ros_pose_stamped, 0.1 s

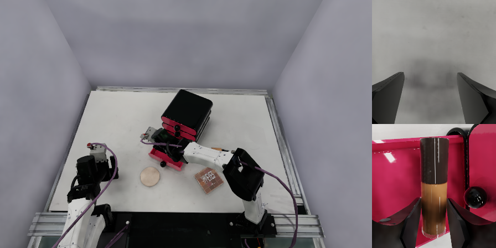R 340 53 86, 63 27 -73, 74 -49 46, 32. L 215 331 73, 73 5 -68, 10 -99 4, 74. Camera -99 0 938, 55 -2 -84, 0 -100 3
right_pose: {position: {x: 0.3401, y: 0.0526, z: 0.0858}, orientation: {x: 0.782, y: 0.501, z: 0.365, w: 0.059}}
right_gripper: {position: 0.0318}
left_pose: {position: {x: 0.2153, y: 0.3312, z: 0.0728}, orientation: {x: -0.914, y: -0.054, z: -0.402, w: 0.002}}
left_gripper: {position: 0.0738}

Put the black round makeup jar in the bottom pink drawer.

right_pose: {position: {x: 0.3515, y: 0.0384, z: 0.0769}, orientation: {x: 0.791, y: 0.491, z: 0.360, w: 0.069}}
right_gripper: {position: 0.0000}
left_pose: {position: {x: 0.2166, y: 0.3638, z: 0.0745}, orientation: {x: -0.933, y: -0.074, z: -0.352, w: 0.009}}
left_gripper: {position: 0.0803}
